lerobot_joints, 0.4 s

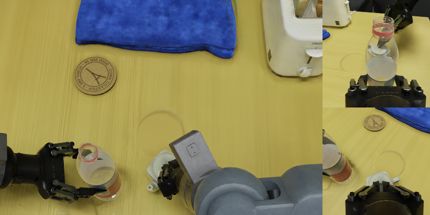R joints 8 58 -68 124 115 -22 69, 368 43 84, 42 28 -86, 56 -83 0, 8. L joints 70 -29 -23 -109 -24 13 60, 345 165 87, 15 -77 -62, -98 -19 1, 60. Camera 115 42 932, 40 2 -92, 5 -100 0
{"right_j1.pos": 8.1, "right_j2.pos": 57.8, "right_j3.pos": -68.4, "right_j4.pos": 123.8, "right_j5.pos": 115.3, "right_j6.pos": -22.2, "right_j7.pos": 69.0, "right_grip.pos": 7, "left_j1.pos": 69.9, "left_j2.pos": -29.0, "left_j3.pos": -22.7, "left_j4.pos": -108.7, "left_j5.pos": -24.1, "left_j6.pos": 12.9, "left_j7.pos": 60.2, "left_grip.pos": 58}

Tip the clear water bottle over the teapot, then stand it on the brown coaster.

{"right_j1.pos": 10.5, "right_j2.pos": 57.9, "right_j3.pos": -68.9, "right_j4.pos": 124.7, "right_j5.pos": 117.7, "right_j6.pos": -21.4, "right_j7.pos": 69.4, "right_grip.pos": 0, "left_j1.pos": 70.1, "left_j2.pos": -28.1, "left_j3.pos": -24.1, "left_j4.pos": -109.9, "left_j5.pos": -25.2, "left_j6.pos": 14.2, "left_j7.pos": 60.6, "left_grip.pos": 51}
